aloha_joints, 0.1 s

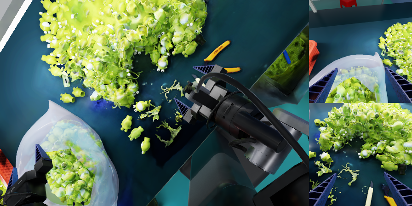R joints 48 -22 14 -142 -8 30 -88, 239 -213 102, 80 14 -58, 16 -99 -2, 103. L joints -9 8 8 -138 14 85 91, 443 220 231, 81 -11 -57, -13 -99 1, 103. Camera 211 -233 763, 10 18 -98, -76 -62 -19
[-0.160, 0.140, 0.137, -2.411, 0.239, 1.475, 1.595, 1.00, 0.837, -0.379, 0.250, -2.482, -0.136, 0.516, -1.530, 1.00]

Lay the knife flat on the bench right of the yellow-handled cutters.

[-0.160, 0.140, 0.137, -2.411, 0.239, 1.475, 1.595, 1.00, 0.816, -0.437, 0.223, -2.493, -0.216, 0.569, -1.493, 0.88]
